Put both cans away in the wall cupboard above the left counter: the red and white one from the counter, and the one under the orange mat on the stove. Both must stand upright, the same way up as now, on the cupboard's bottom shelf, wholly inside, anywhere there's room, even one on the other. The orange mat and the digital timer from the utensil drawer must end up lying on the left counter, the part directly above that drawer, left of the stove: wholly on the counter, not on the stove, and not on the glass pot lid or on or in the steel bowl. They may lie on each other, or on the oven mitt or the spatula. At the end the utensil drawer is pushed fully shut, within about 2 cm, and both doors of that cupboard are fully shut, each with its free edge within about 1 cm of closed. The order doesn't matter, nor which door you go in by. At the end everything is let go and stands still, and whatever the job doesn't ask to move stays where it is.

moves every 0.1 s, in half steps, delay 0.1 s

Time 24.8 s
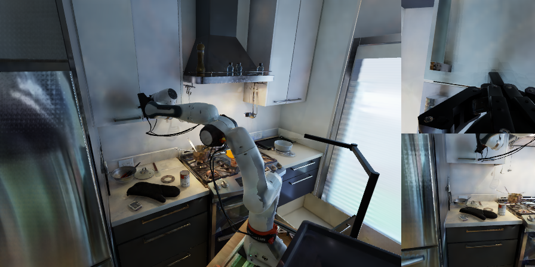C519 R393564578425534557476406524000e522571465

R476530495492498499500
R478528496494498500500
R484522498
R489516500
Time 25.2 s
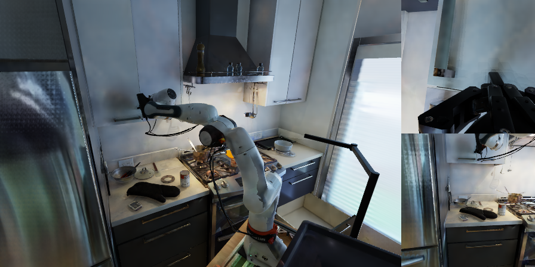C519 R391567577424536555475407526000e521572465

R494512504
R500500500
R500500500
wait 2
R524500484498496499500
R546500467496492500500
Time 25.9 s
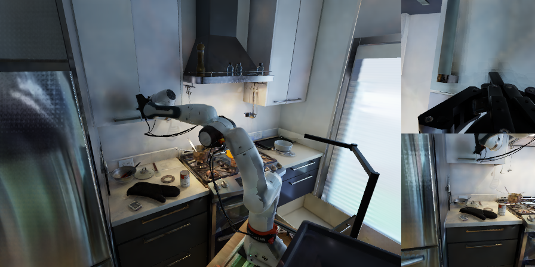C519 R390568576424536554475407527000e522571466

R584508456495488502500
R619510446495488502500
R645530466494496504514
R657552484494504504506
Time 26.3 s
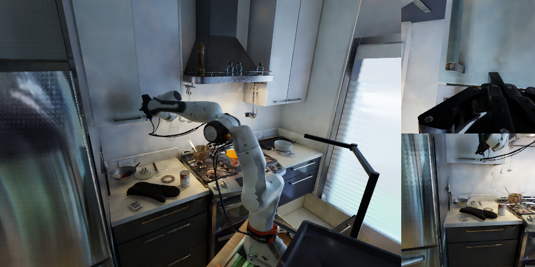C519 R400569576419534548479407530003e530566465

R639562491495508502540
R619566494498508499534
R580548483501506496537
R550528473503506493527
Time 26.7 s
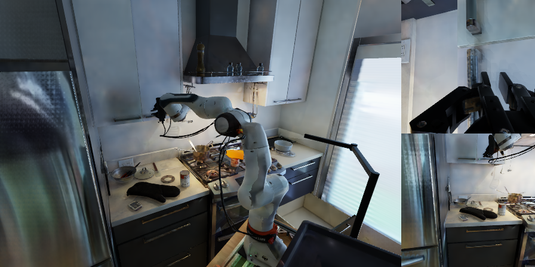C519 R416576581418531548485407535027e539559464

R531514467506504491519
R520506465505504493510
R522504468505504493500
R524504473505504493500
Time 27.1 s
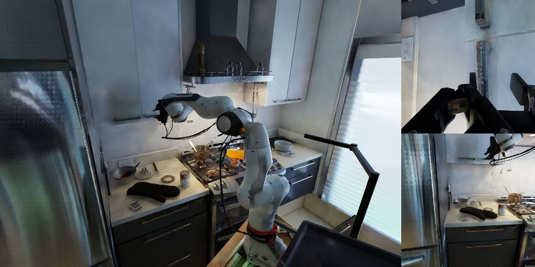C519 R417577579419531549485407534046e541558462

R522506477503502493500
R518512481500502494500
R512520487
R507522494
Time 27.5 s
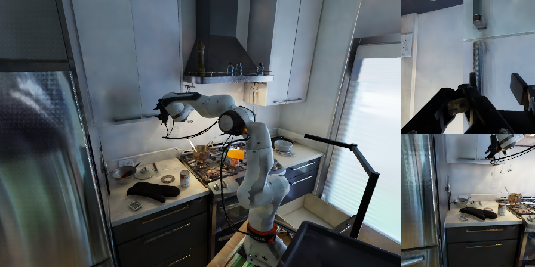C519 R420576576420532551483407532046e543556460

R500518500
R497508503
R496500505
R496496505
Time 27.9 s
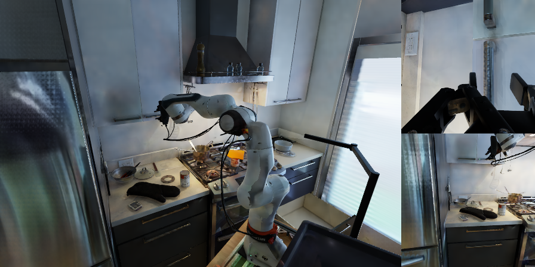C519 R421578576421534551482407533046e543555459

R496494505
R496496505
R496496505
R496496505
R496496505
R496496505
R496500505
R496502505
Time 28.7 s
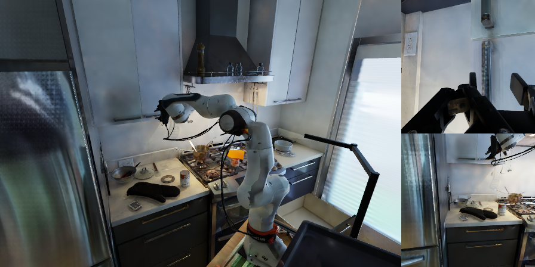C519 R420577576421533551483407533046e543555459

R497504503
R497502503
hold
hold
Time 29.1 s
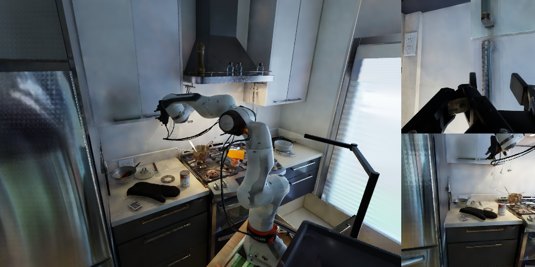C519 R420578577421533551483407534046e543556459

hold
R483506506
R468514515
R454520524
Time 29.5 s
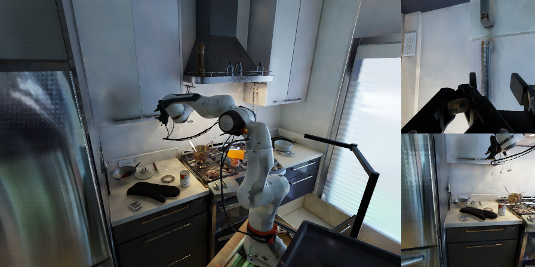C519 R419578577421533551482407533046e541557461

R445524534
R446522537
R448518539
R462508530
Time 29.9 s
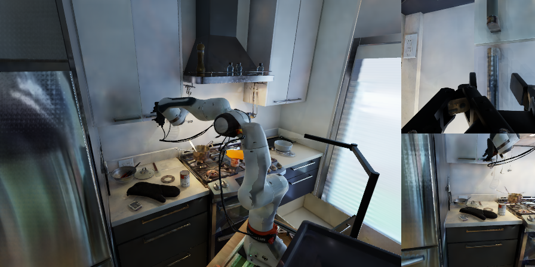C519 R411582581421534550481408534046e537561465

R477500521
R491494511501500503460
R499490508502500501460
R502492505502500501460
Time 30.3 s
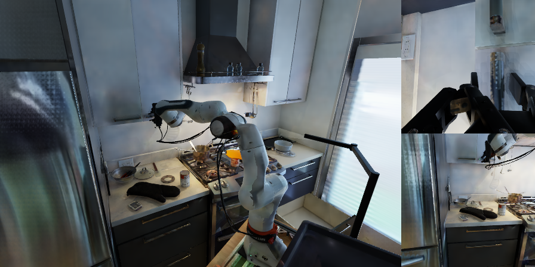C519 R408583583420534550482407533033e534564467

R501496503502500501467
R500502500500498500476
R503498497500500500483
R503498497500500500483
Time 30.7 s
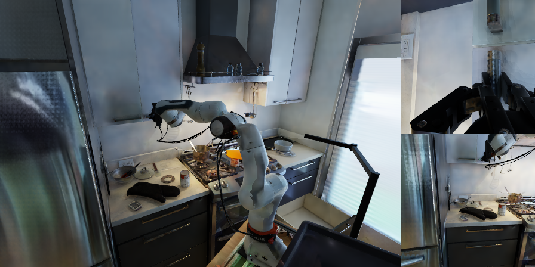C519 R409583583420534551482407533017e534564468

R503498497500500500483
R503498497
R503498497
R503498497
R503498497
R520498478503494499490
R538498459504488495490
R567498430507480492490
R596498407509474489490
R622500394510470485490
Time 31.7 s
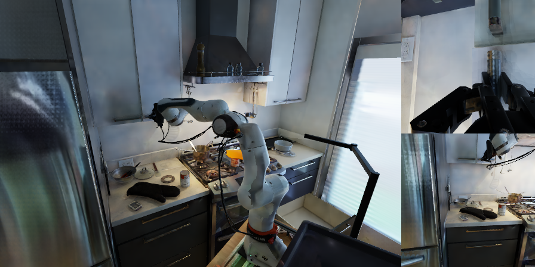C519 R412583579417533545480407531017e539561465

R642500389513470484490
R656498397516472483490
R665498407517474483490
R673498423519476486490
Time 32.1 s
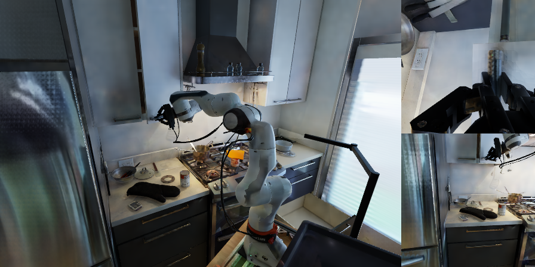C519 R426583566412536531470407523017e550552454

R677496435520476489490
R679496451520476493490
R680496465521478496490
R678496481522478500490
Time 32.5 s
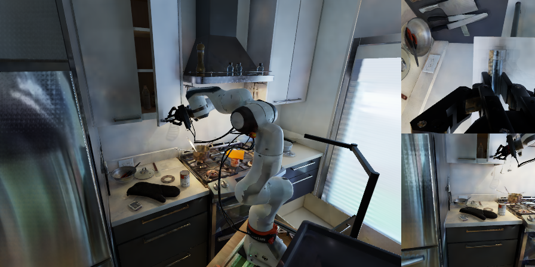C519 R447583559410539519463408511017e557547442

R673496494523478503490
R664494510522476504490
R656494520521476506490
R646494533519474507490
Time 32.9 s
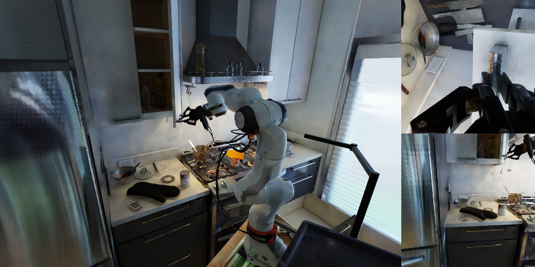C519 R470583559408537509463407499017e562546439

R637494540519472507490
R623494547516468509490
R614494554514466508490
R596496550511468509490
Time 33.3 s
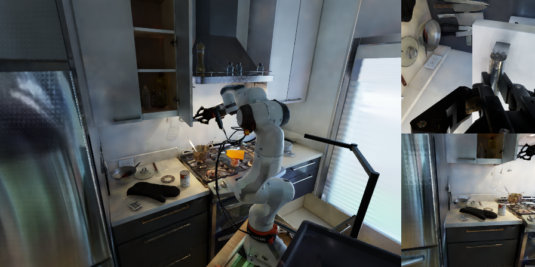C519 R490583567406533501467406488017e565547448

R583496544510472506490
R558496528509480506490
R537496510507486503490
R522496498506490502490
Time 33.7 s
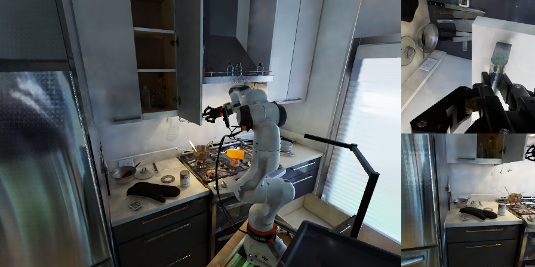C519 R498582574405531492471406483017e567551459

R516496493506494500490
R514496491506494500490
R513496490506496500490
R513496490504496500490
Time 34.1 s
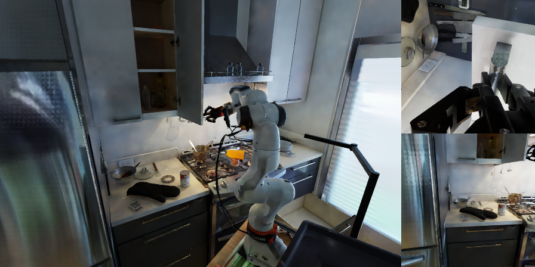C519 R499582574405531492471406482017e568552461

R511496489
R511496489
R510496487
R510496487
R510496487
R510496487
R510496487502496501532
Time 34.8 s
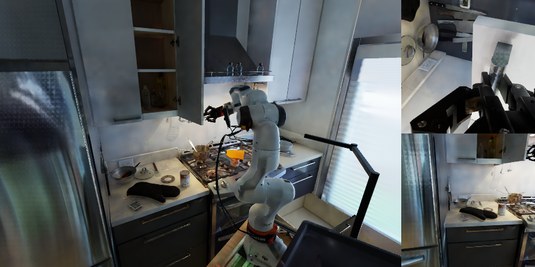C519 R499582575405531492471406481017e568552461

R510496487502496501532
R510496487502496501531
R500496494501500503522
R491498494501500503513
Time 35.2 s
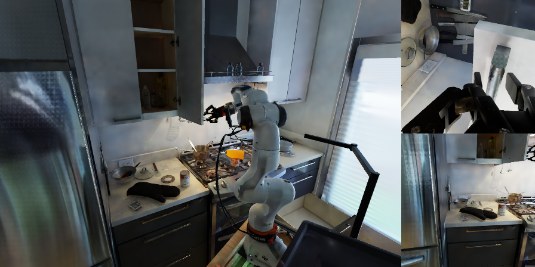C519 R502582574405531490471406480044e569552461

R487498495
R487498495
R488498497
R492498499
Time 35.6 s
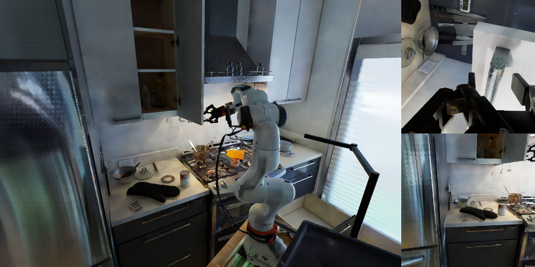C519 R501582573406531489472406480049e569552461

hold
hold
hold
R500498504
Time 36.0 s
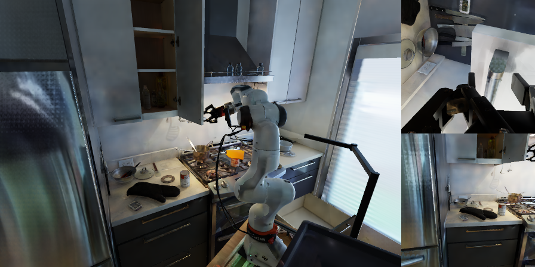C519 R500582572405531489472406480049e568551460

R527490509
R552482510
R579496517488508502508
R596510519476512506508
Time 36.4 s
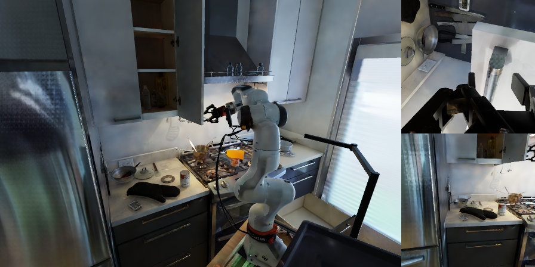C519 R505581574405531492471406481051e569551460

R584544523456518513520
R565576526441524519513
R540606525431528522529
R525622523426530522519
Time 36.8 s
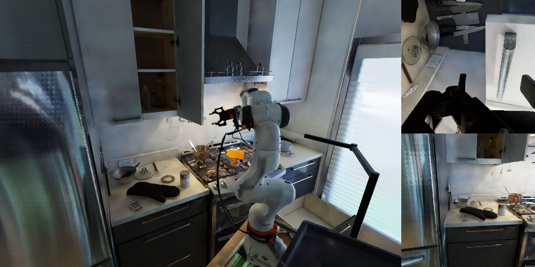C519 R517590577403523499477403505070e572552461

R507636516423534521518
R493642506423536519510
R475650488426536518500
R457656474426536518500
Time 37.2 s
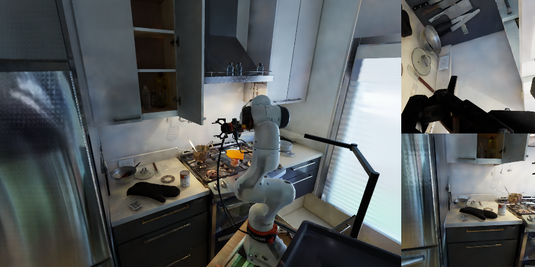C519 R517612579401514510492410542088e572553463

R445660465429536517500
R439660458429534515500
R438658456429534515500
R439656458431534515500
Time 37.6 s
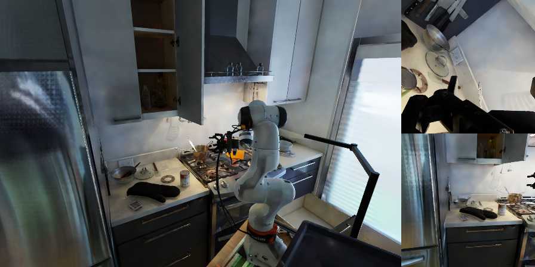C519 R509637573404512524509428569088e569553464

R440656463431534515500
R441660465431534515500
R439660469432532518500
R438662471432532518500
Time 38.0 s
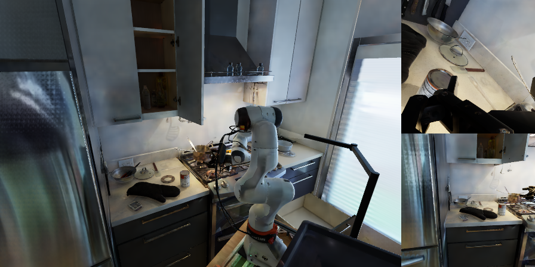C519 R501662565409516538527455585088e565556469

R437664475432534518500
R434666476432534518500
R428648491443528518500
R422632505452524517500
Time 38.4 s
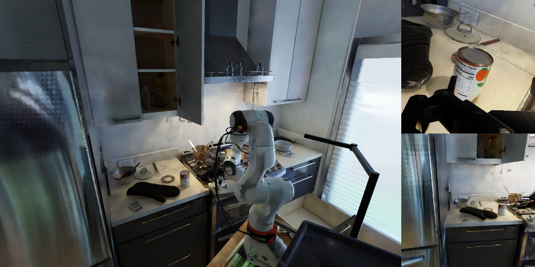C519 R493687557415524547545485588088e561563478

R423598531469516513500
R425572554481508510500
R442542554488504508500
R461522549493502508500
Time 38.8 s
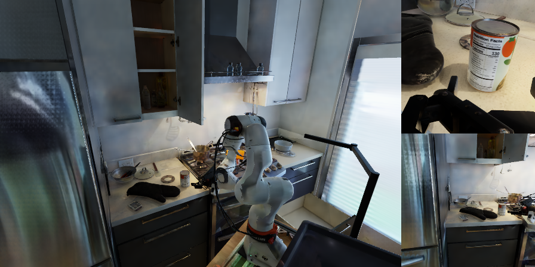C519 R484700558417527549550496586088e557570486

R474510537495502507500
R482504529495502507500
R483502526495502507500
R484500524495502507500
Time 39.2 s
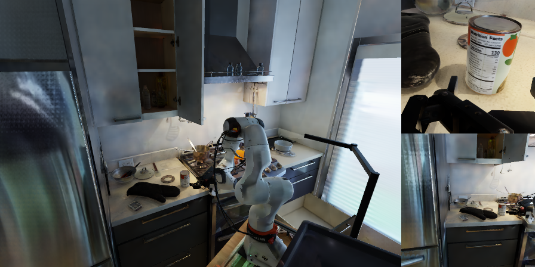C519 R483701560417527550551497586088e556573488

R485502520496502505500
R488504513
R491504505
R496502500
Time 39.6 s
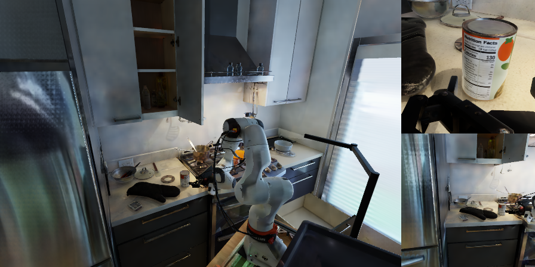C519 R481701563417526550551500586088e555574489

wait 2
R503496499
R503496499
R503496499
R503496499
R503496499
R503496499
R503496499
R484502509
R465508518
R442516531
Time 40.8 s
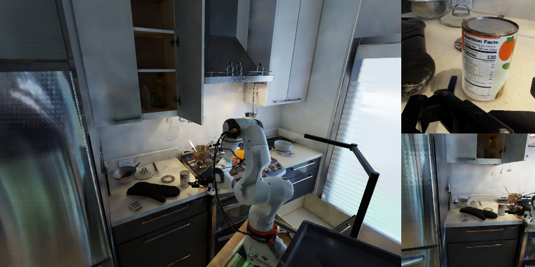C519 R480701563417526550552500586088e554575489

R427526537
R423532540
R430538541
R453534531
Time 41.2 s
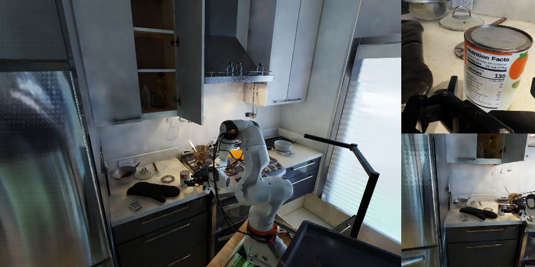C519 R470702568417526550551499586088e551578491

R476530523
R492524514
R498518510
R499514508
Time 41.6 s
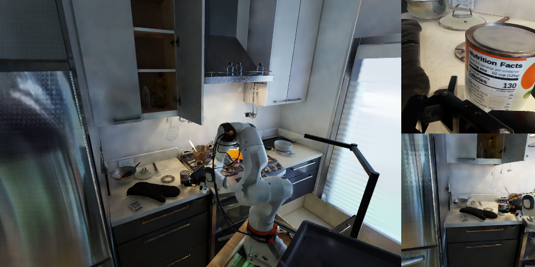C519 R467704570417526550551499586088e549581492

R499512508
R500510506
R500508504
R501506503
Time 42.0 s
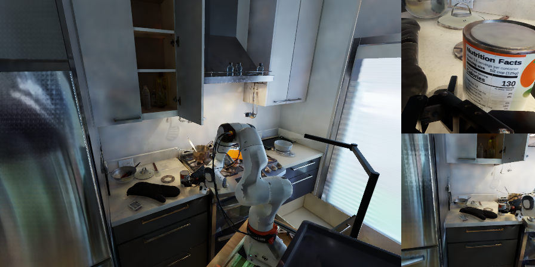C519 R467705570417526550551499586088e549582493

hold
hold
hold
R499496497
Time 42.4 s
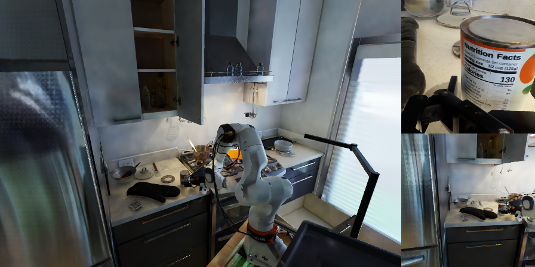C519 R467706571417526550552500586088e549583494

R499496497
R499496497
R499496497
R499496497
R499496497
R499496497500498500460
R499496497500498500460
R499496497500498500460
R501498498500500500460
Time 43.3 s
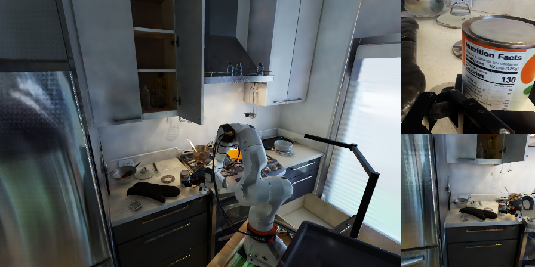C519 R467706571417526550552500586076e549583494

R501498498500500500460
R501498498500500500460
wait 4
R501470498
R501442498
R499400497
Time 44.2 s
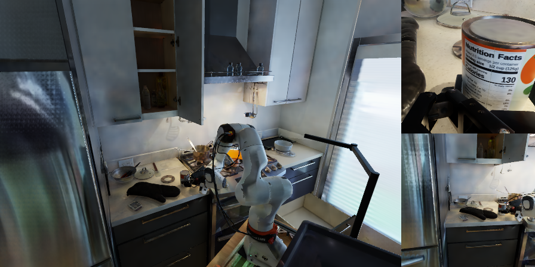C519 R467705571417527550552500586076e549581492

R497362497
R494334489500500500490
R490320477499500497490
R483310461496502494490
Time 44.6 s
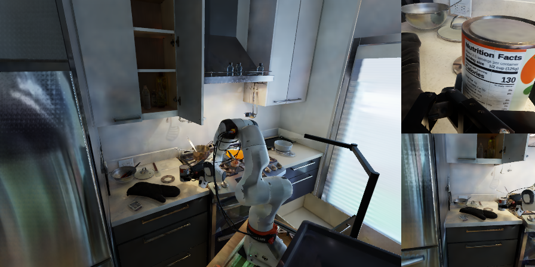C519 R466688571418527550552500585076e550571484

R478304448495504491490
R472300441495506491490
R469296438495508491490
R468296440497510492490
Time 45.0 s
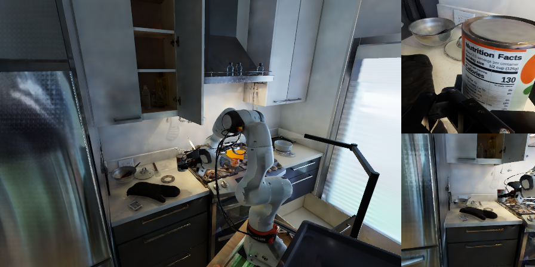C519 R461663565421535550553500585076e551557466

R468296446496510494490
R465298458497510497490
R463300470499508497490
R456300491502508501490
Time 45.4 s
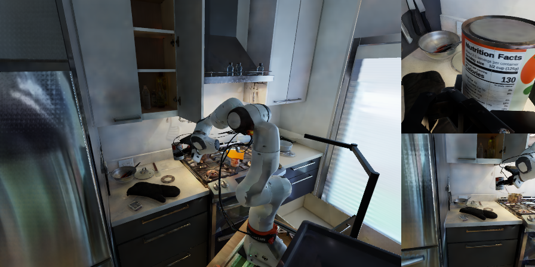C519 R457636557425540552557500582076e553549447

R448298505503508503490
R441302524503508508490
R436304537504506510490
R432310552506506513490
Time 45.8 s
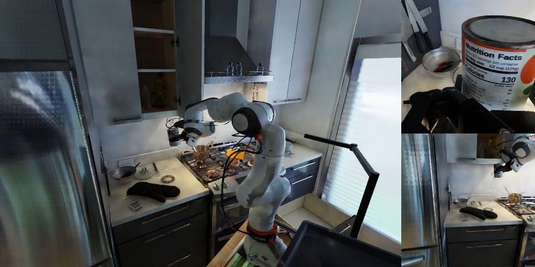C519 R450608557427540555560498580076e554547439

R432316563507506514490
R428322577509508516490
R424330588510508519490
R418336596510506519490
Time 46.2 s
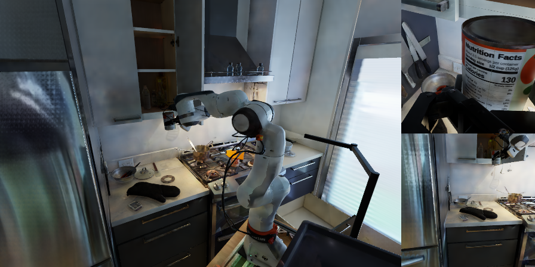C519 R443582564427534559562497578076e553547440

R416338602509506521490
R418338607511506522490
R419336610511508522490
R413364614513510522490
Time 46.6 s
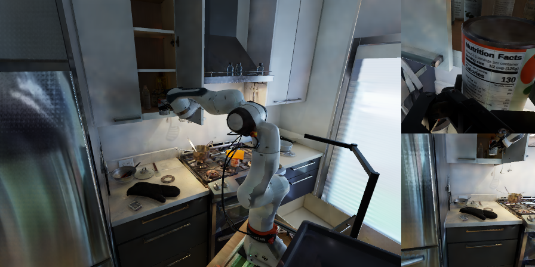C519 R433558575426525563564498577076e548551449

R404394616514512523490
R394452615515514521490
R386496612517518517490
R391520599517516516490
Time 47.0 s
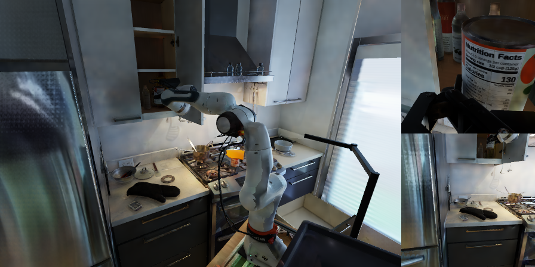C519 R424548589429517569570501572076e537559460

R400524583518514514490
R423506553516508509490
R449486531515506506490e431580533
R468470515513502505490
